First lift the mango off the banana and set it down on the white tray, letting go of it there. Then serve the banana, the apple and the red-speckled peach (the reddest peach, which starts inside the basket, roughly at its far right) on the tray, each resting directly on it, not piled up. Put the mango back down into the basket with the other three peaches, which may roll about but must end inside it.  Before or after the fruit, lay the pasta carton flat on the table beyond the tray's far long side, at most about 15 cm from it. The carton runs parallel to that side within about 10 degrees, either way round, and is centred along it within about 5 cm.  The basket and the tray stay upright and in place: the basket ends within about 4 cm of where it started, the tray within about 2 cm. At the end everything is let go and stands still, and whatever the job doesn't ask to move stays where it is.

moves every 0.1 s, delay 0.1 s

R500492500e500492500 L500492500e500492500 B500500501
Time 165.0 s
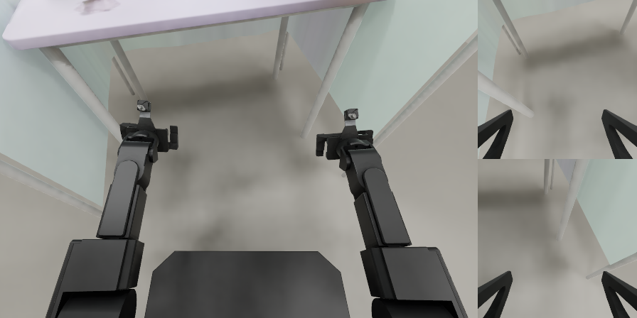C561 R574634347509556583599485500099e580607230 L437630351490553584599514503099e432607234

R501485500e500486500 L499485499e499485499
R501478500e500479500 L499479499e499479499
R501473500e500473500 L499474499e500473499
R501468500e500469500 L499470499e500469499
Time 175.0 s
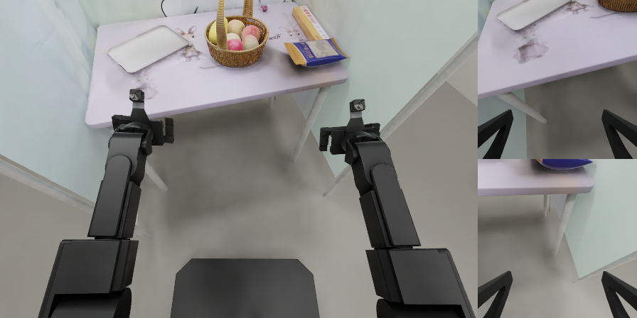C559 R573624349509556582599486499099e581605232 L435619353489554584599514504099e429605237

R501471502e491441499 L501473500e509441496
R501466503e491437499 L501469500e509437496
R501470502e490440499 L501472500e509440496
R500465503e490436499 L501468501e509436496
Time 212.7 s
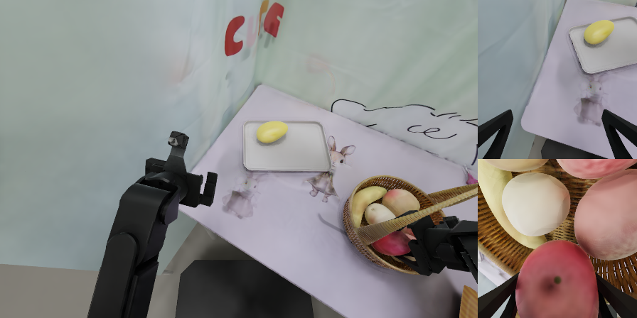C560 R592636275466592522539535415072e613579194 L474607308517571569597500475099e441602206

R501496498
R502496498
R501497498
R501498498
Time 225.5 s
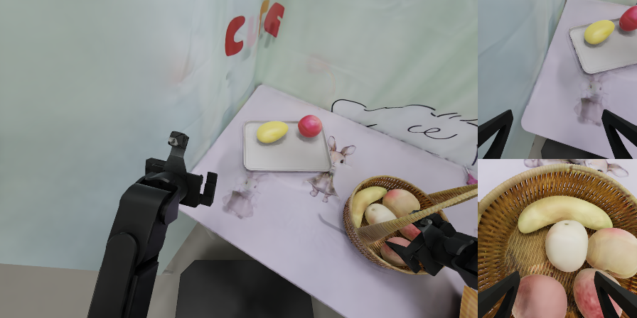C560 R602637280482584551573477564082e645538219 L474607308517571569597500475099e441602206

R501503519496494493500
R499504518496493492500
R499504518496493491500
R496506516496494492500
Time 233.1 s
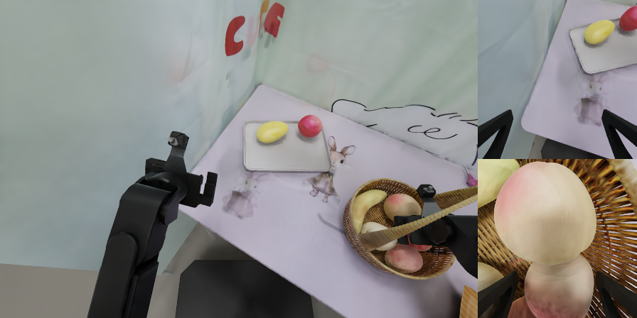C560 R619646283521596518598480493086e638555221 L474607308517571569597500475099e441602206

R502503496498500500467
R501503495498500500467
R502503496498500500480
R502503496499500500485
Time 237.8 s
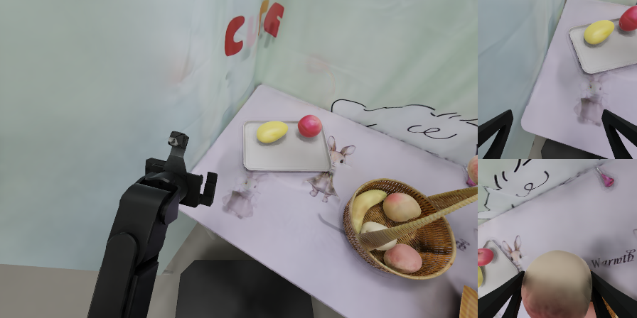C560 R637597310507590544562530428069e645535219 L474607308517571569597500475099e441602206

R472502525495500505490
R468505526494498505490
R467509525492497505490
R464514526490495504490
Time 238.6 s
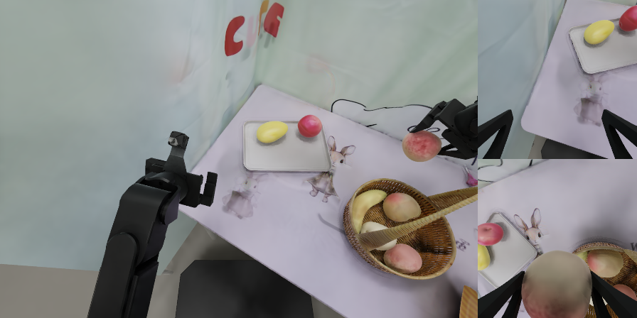C560 R610604328494598521570519431069e639544253 L474607308517571569597500475099e441602206

R460526527484490496490
R459528527484491493490
R459530527485492492490
R459532526487494490490
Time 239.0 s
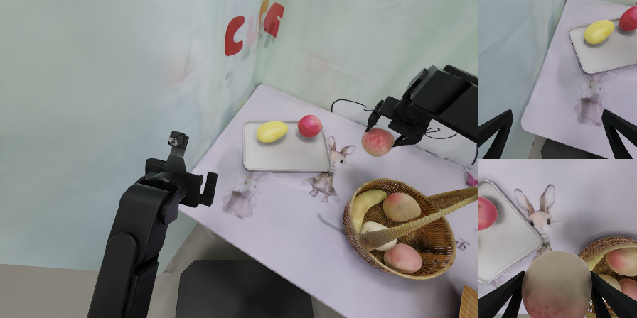C560 R591615337497600499581502441069e625546277 L474607308517571569597500475099e441602206

R461533527488497488490
R462536522491498488490
R466537519494499488490
R479536509496500491490
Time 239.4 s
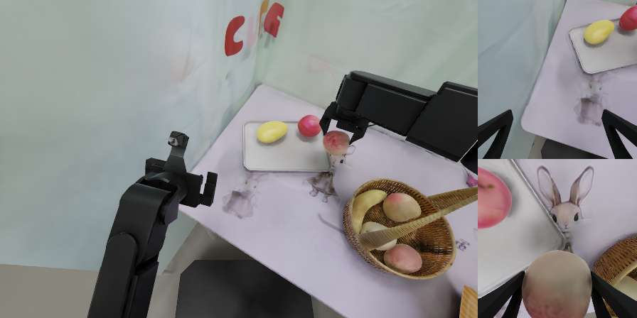C560 R569631346511598484584482449069e599552298 L474607308517571569597500475099e441602206

R489534505499501492490
R499530498500502494490
R505529494499502495490
R507521497500502497490
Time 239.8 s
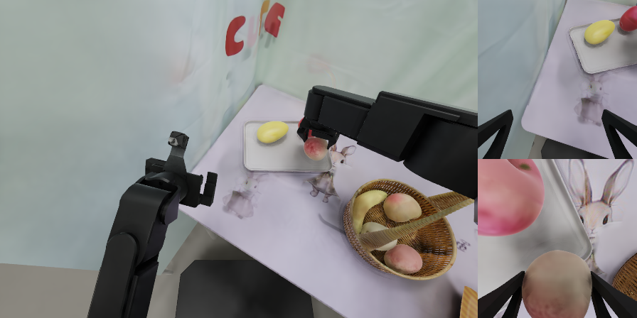C560 R564643347519597485584476451069e585558301 L474607308517571569597500475099e441602206

R505514501
R504511501
R506511499500501498490
R506507498
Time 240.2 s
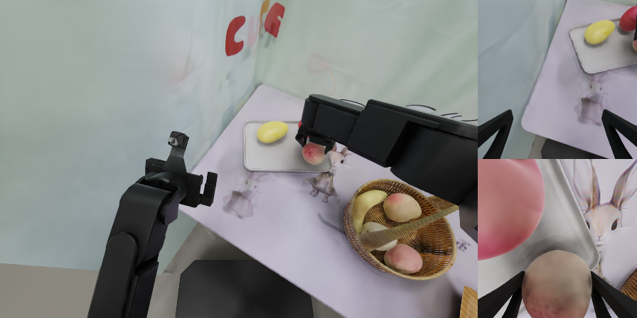C560 R564647348519597486583476450069e582561301 L474607308517571569597500475099e441602206

R506505498
R506505497500501499514
R506505497500501499512
R505505495499501499510
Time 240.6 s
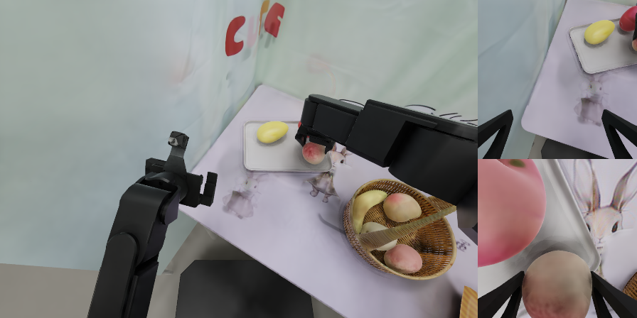C560 R564648348520597487583476450075e581561301 L474607308517571569597500475099e441602206

R506502497
R505499501
R504498501
R503498501
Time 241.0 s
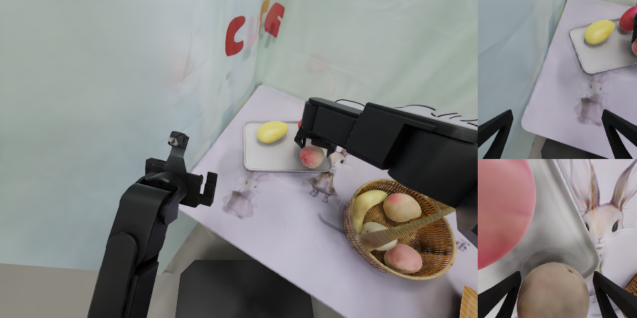C560 R565649347520597486583475450079e581562300 L474607308517571569597500475099e441602206

R501498501
R500498502
hold
hold
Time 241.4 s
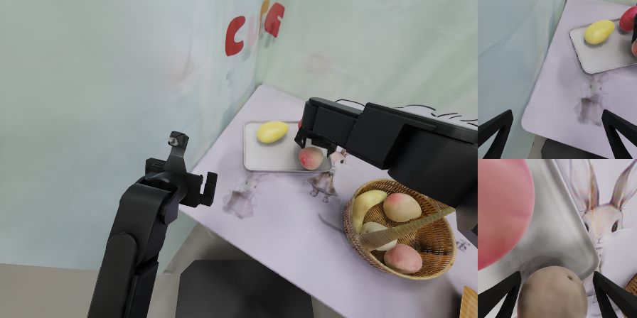C560 R565649347520597486583475450079e582562300 L474607308517571569597500475099e441602206

R499489502499501501500
R497479504
R498464514501501502500
R501455519502502504500
R513449518505503507500
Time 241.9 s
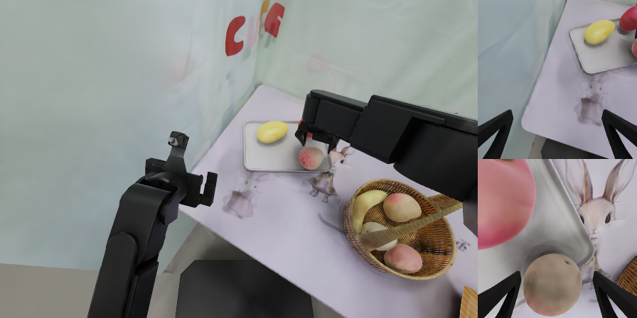C560 R564641348517597483582476447079e585558301 L474607308517571569597500475099e441602206

R521447512507503511500
R531450497509503514500
R534450488511502515500
R531454477512501516496
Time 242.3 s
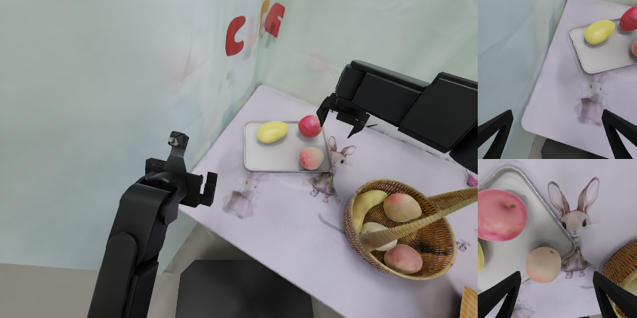C560 R577619351500600494580496440079e607549293 L474607308517571569597500475099e441602206

R528461467512501515500
R525463462512502514492
R524459464514503513495
R521457465514503512492
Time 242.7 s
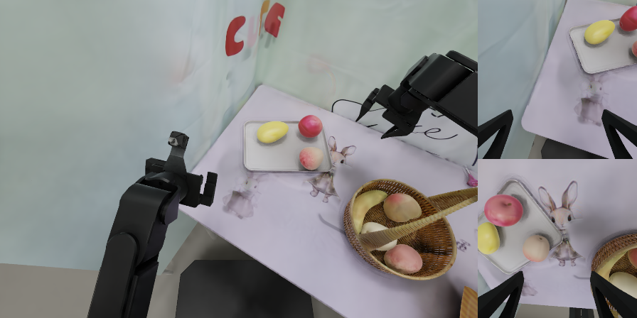C560 R589607340484598508576518437072e627547273 L474607308517571569597500475099e441602206

R520459463513504510495
R518461464512504508493
R517462465511503507500
R515464467510503505493
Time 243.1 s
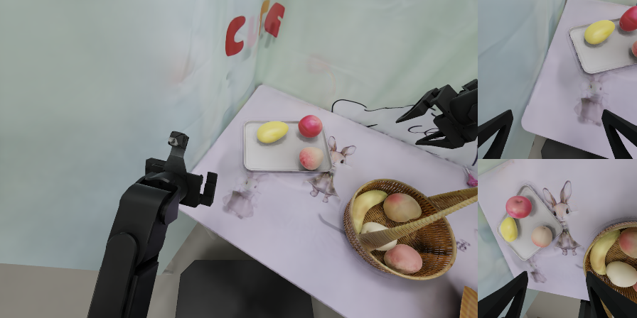C560 R599591324470592527565540436062e640545246 L474607308517571569597500475099e441602206

R515466468509503504500
R512469469508502503495
R513471469507502502500e502496453
R511473468507502502500e498502452
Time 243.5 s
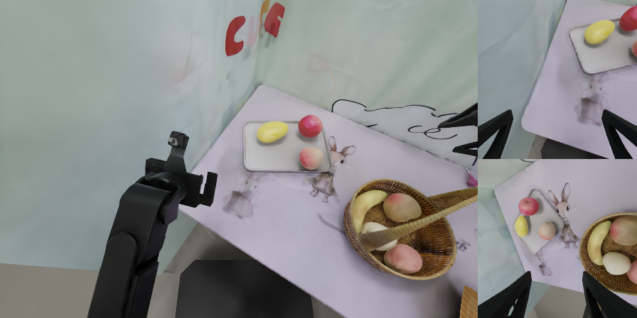C560 R606580312466587537559550436055e643542225 L474607308517571569597500475099e441602206

R512475468508502502500
R510482458508502503500
R513486451509503503500
R507501440509503504500
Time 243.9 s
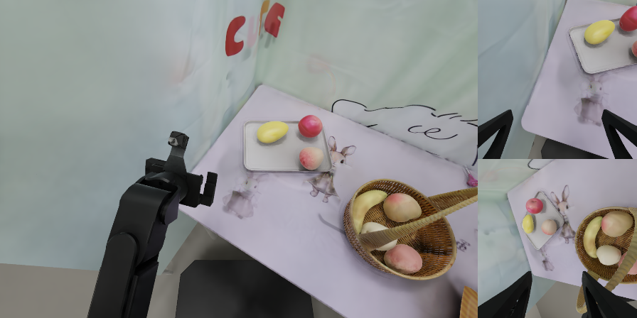C560 R612572297464581547555559441055e637546202 L474607308517571569597500475099e441602206

R506513437509504503500
R497531438507505505500
R494539444507505504500
R484550461506504504500
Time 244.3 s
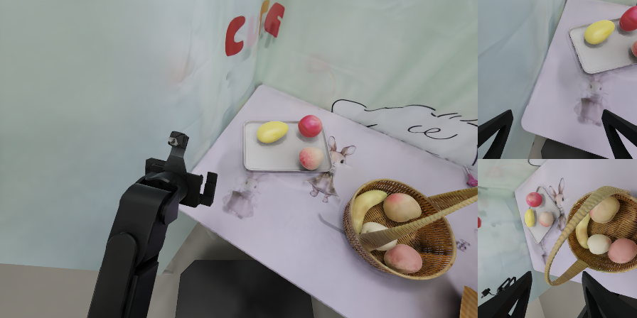C560 R611582274462572559551569448055e618557174 L474607308517571569597500475099e441602206

R481559475504505504500
R470565498501502505500
R469565513500501503500
R466558530501498503500e487540528
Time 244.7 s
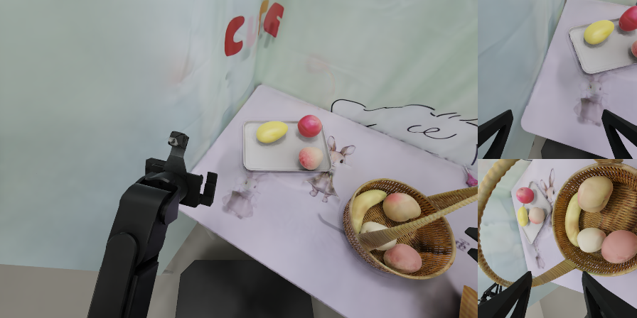C560 R605602270465569564548572449055e602565165 L474607308517571569597500475099e441602206

R468555536499499502500e490542536
R472548541497498501500
R476543541495495500500
R486534540494495498500
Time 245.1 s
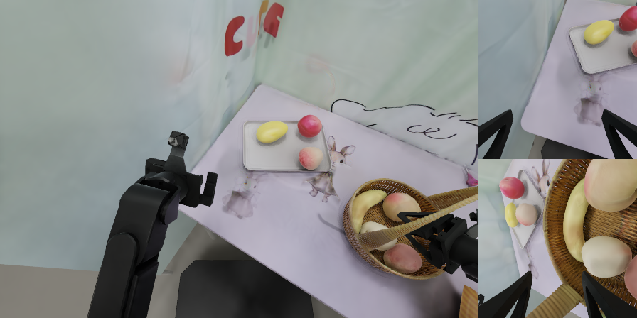C560 R592625286462570561549570449055e600580181 L474607308517571569597500475099e441602206

R495527537493494496500
R501520528493494496500
R503519520493496497500
R503513509496498498500
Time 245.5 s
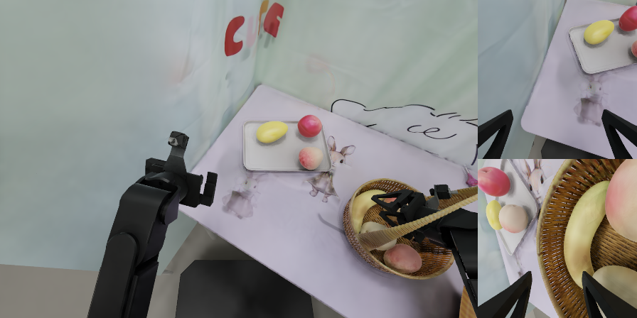C560 R591633297462576552555564446055e605585195 L474607308517571569597500475099e441602206

R501505503
hold
hold
hold
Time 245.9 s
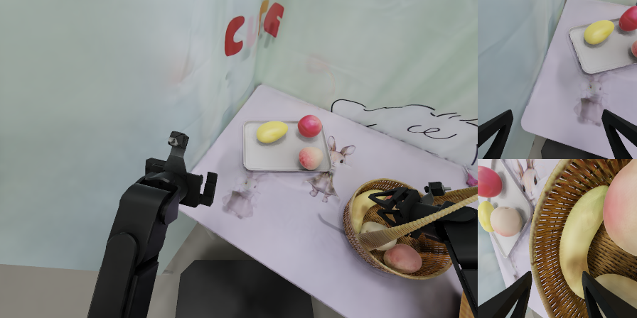C560 R591635298462578550556562445055e607586199 L474607308517571569597500475099e441602206

R501507502498496499500
R502514503497493498500
R504516506495494497500
R504514508493495497500
R500512509492497497500
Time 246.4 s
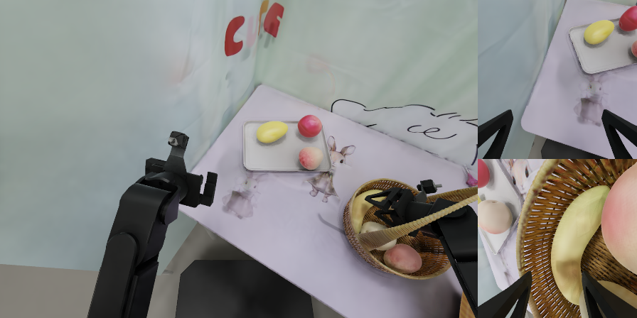C560 R592640299460581543562558447055e609585203 L474607308517571569597500475099e441602206

R499512509492498496500
R495511507493499497500
R495511505494500498500
R496510505496500498500
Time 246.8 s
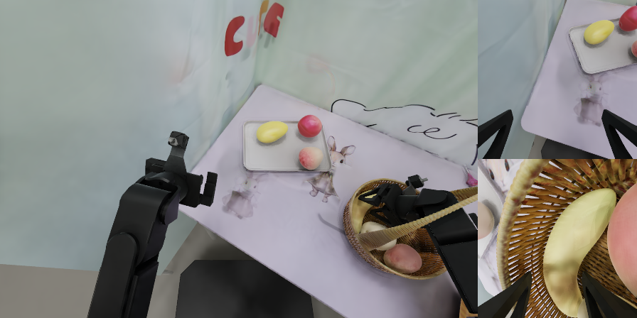C560 R591646301464588532565548441055e611586211 L474607308517571569597500475099e441602206

R496511505496500498500
R495510504497501499500
R496511503497501499500
R496510500497501500500
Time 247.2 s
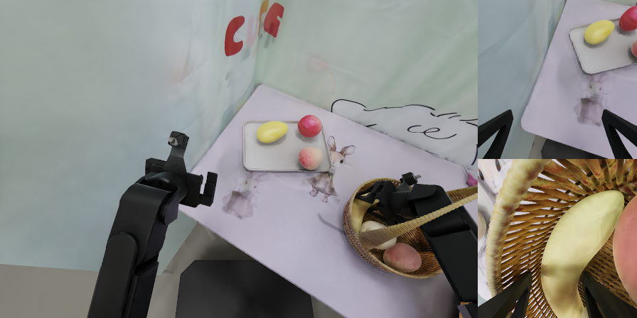C560 R591648303467590529567544440054e611587215 L474607308517571569597500475099e441602206

R496509499
R496508497498501501469
R496508496498501501469
R494506497499500501482
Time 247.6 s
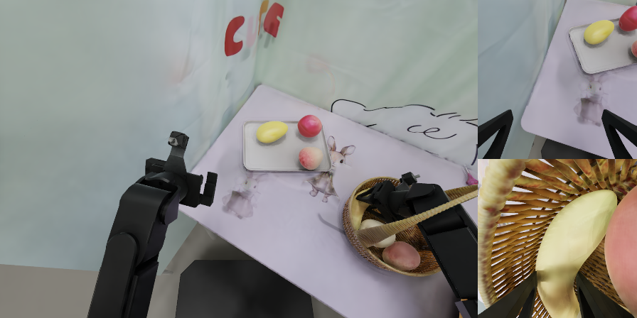C560 R591649303467590528566543439040e611587215 L474607308517571569597500475099e441602206

R494505498499500501484
R494505497498500501484
R494505497499500501484
R495500499503501502490
R495495498506501502490
R496489497509502503490
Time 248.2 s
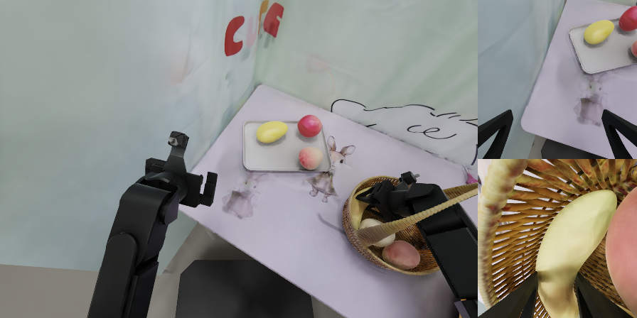C560 R591649304468590530567544440039e610587215 L474607308517571569597500475099e441602206

R497485496511503504490
R498481496512503503490
R499477498512503503490
R499475496513504503490
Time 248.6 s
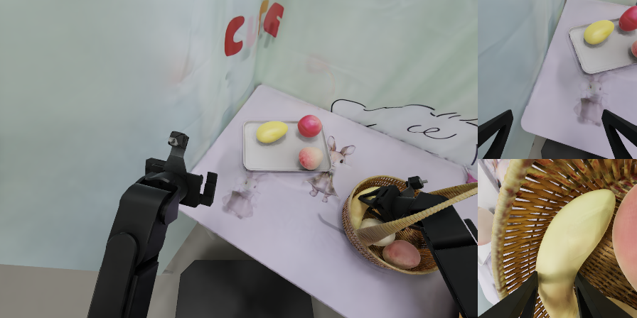C560 R591645302466584543563554445039e608588207 L474607308517571569597500475099e441602206

R500474495514505503490
R498482494508503503490
R499490497503501501490
R500491503
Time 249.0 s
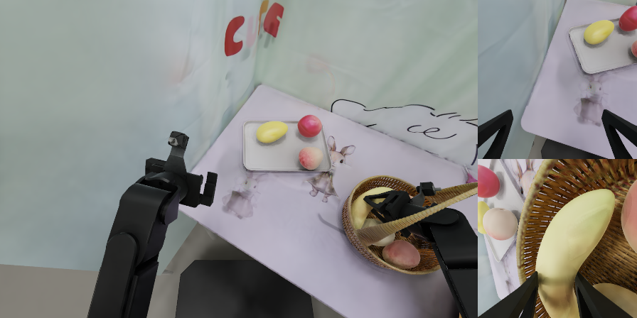C560 R590640300466577554560562449039e605587199 L474607308517571569597500475099e441602206

R501491503
R501491503
R501492503
R501494502
R500496501
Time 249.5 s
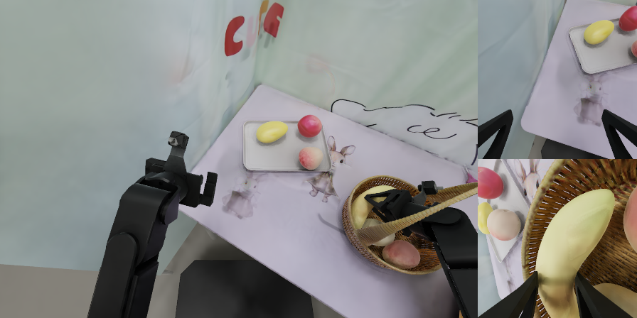C560 R591639301466576555560563450039e605587199 L474607308517571569597500475099e441602206

R500498500
hold
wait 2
R506493498505504503490
R511486497510508505490
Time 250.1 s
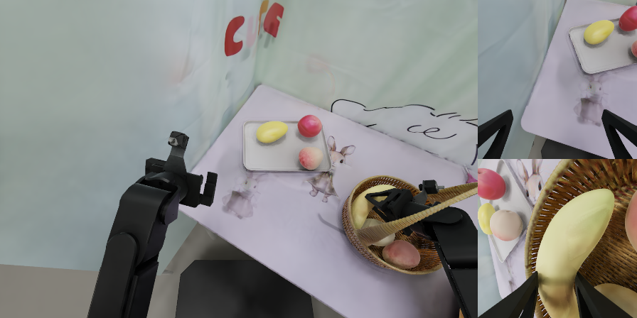C560 R591637301465574557559565451039e604587197 L474607308517571569597500475099e441602206

R516485490511511506490
R514483487511511507490
R517479483508510507490
R517475479507508508490
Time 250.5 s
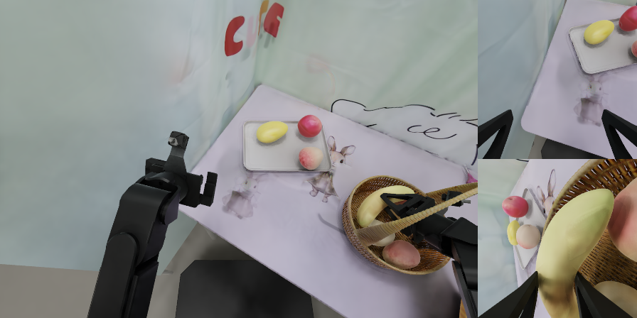C560 R597629297468560574543579455039e597586187 L474607308517571569597500475099e441602206

R517473469505507510490
R515475459503507512490
R503481452498507513490
R491484450494506514490
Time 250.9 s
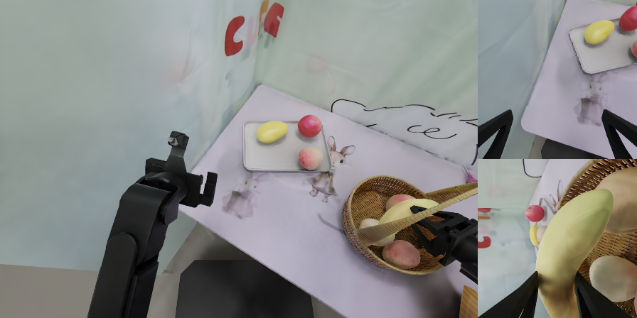C560 R602620285466551579526586456039e592581176 L474607308517571569597500475099e441602206

R473487456492504514490
R465490461491504513490e468484470
R452493471490503514490e467490478
R448496477489503513490
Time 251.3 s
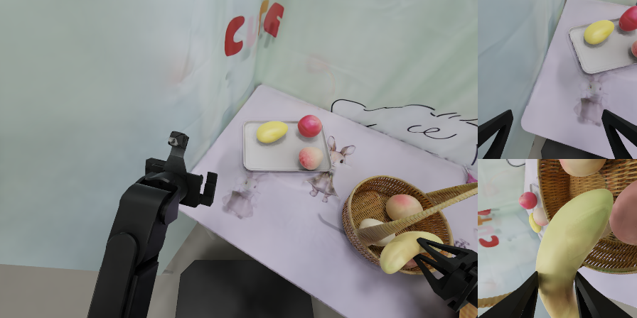C560 R590617266460555574501581441039e581574162 L474607308517571569597500475099e441602206

R442498488490501511490
R437502494491500510490
R434505504492499509490
R435509509492499507490
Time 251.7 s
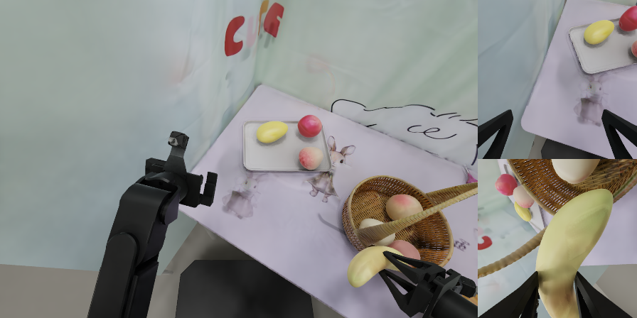C560 R569620261455561566489569428039e571575160 L474607308517571569597500475099e441602206

R434509522495498505490
R432508532497497504490
R436507538498495502490
R442507538499495501490
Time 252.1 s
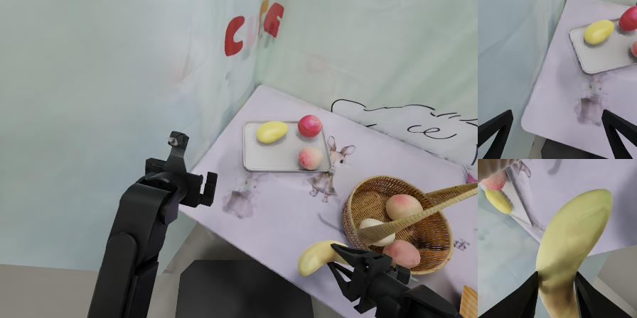C560 R548625268452565559487562422039e564583167 L474607308517571569597500475099e441602206

R452508542500494499490
R458512542499494498490e498531552
R467513550499493496490e505531561
R472513554499491495490
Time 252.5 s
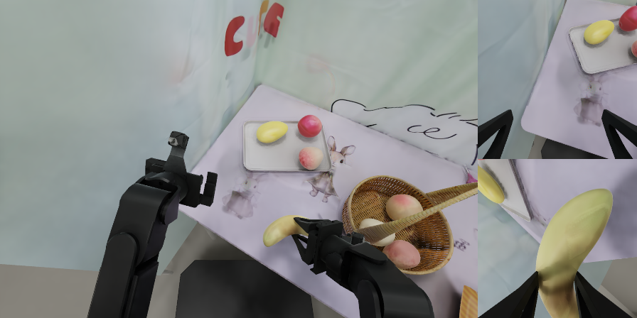C560 R530628285451567555494560420038e560596188 L474607308517571569597500475099e441602206

R483515563501492491490
R488517565500493490490
R491520565498495490490
R493520567497496489490
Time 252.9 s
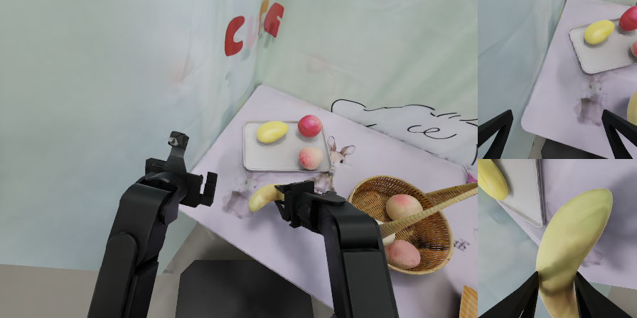C560 R525633310454572552506561421038e560604215 L474607308517571569597500475099e441602206

R496521565495499488490
R495521564495500488490
R494520552494501490490
R493520541493502492490
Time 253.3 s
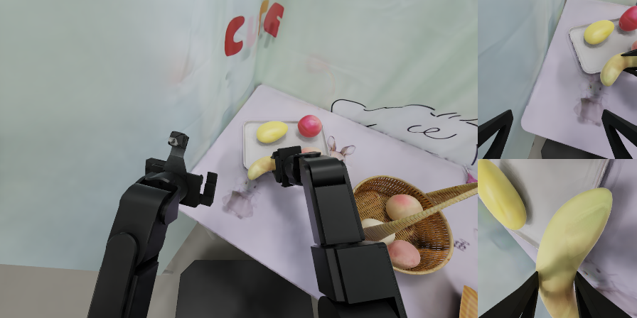C560 R526639332466580550513556418038e559605239 L474607308517571569597500475099e441602206

R497518529494503493490
R500515523494503494490e497490532
R503512517495503495490e501491526
R503508516496501496490
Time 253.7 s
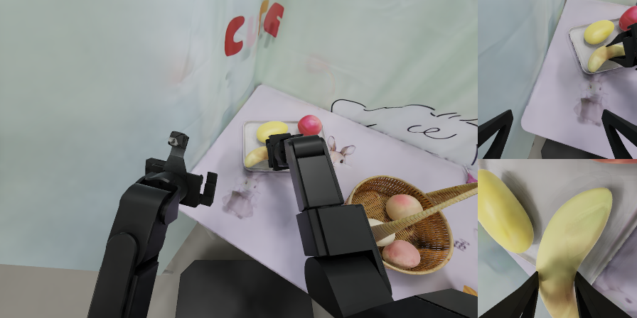C560 R524645344475586545513549414038e555602254 L474607308517571569597500475099e441602206

R504508512496501496490
R504508510497502497490
R505508508497503496490
R501508505497502497490
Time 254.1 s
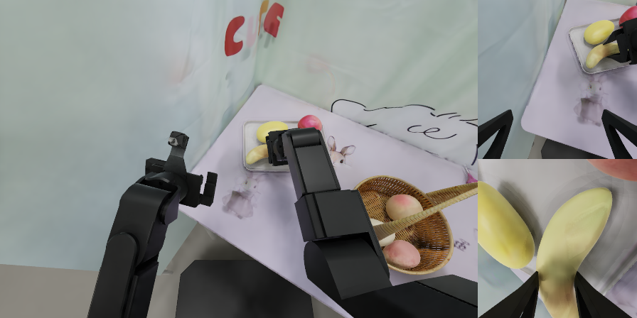C560 R527649347481589542512545411038e554600259 L474607308517571569597500475099e441602206

R498508504497501497490e500495511
R501511502497502497490e502496509
R501508500497500498490
R501507498497499498490
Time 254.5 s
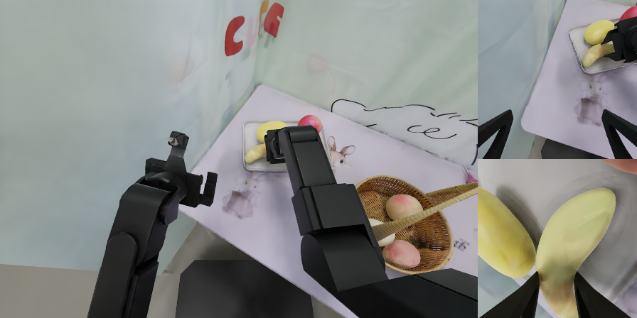C560 R526649350483589542510544411037e553599261 L474607308517571569597500475099e441602206

R501505498498499499514
R501506497498499499514
R501506497498499498511
R501503499
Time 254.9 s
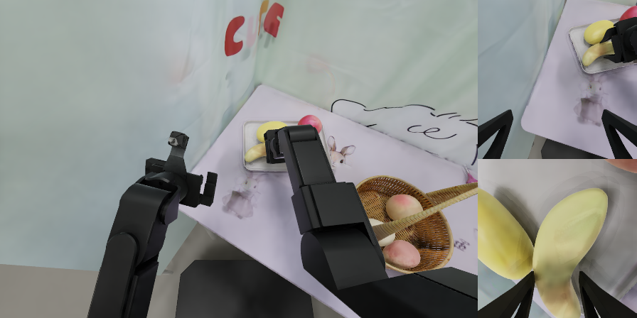C560 R526650349483590541510543410049e553599262 L474607308517571569597500475099e441602206

R501503498
R501503498
R502502499
R501502499
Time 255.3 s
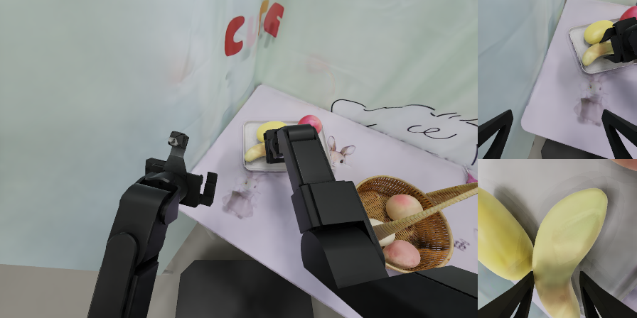C560 R525650350484590541511543410049e554598262 L474607308517571569597500475099e441602206

R502501498
R501501498
R501501498
R501501498
R501501498
R501501498
hold
R502497497501499500500
R502493496502498500500
R503489495503498499500
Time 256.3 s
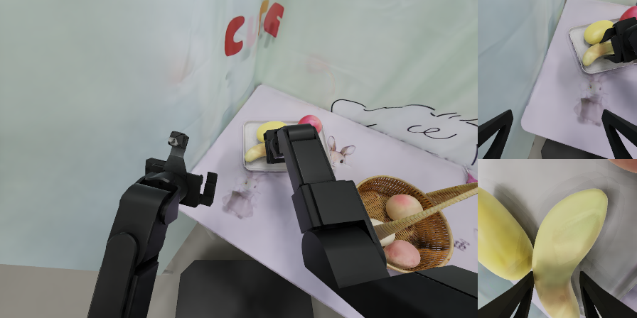C560 R526650349484590540513542410049e555599261 L474607308517571569597500475099e441602206

R502486497505498499500
R502479499508497498500
R503473499510496496500e514503490
R501463512510497489524e505497505
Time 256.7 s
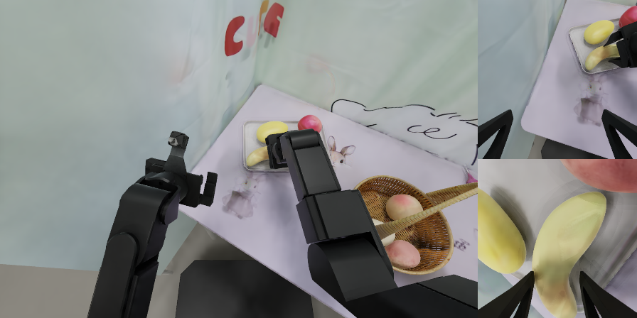C560 R528649344485590541517544412050e557600259 L474607308517571569597500475099e441602206

R499457523509498483524
R493461538504498486525
R483464549500496493513
R490475547497496495512
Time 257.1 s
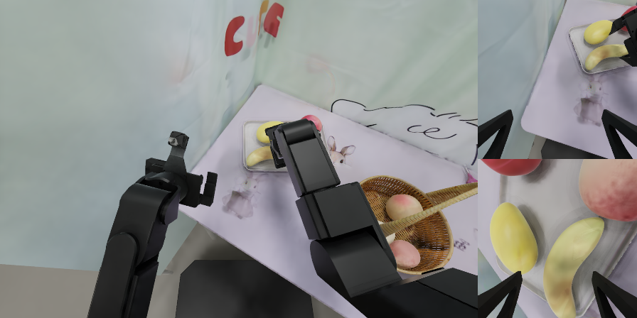C560 R531641349503590542528540413080e558597264 L474607308517571569597500475099e441602206

R497486535496496496506
R498494524496496497500
R498496521496496499500
R500493523499496500500
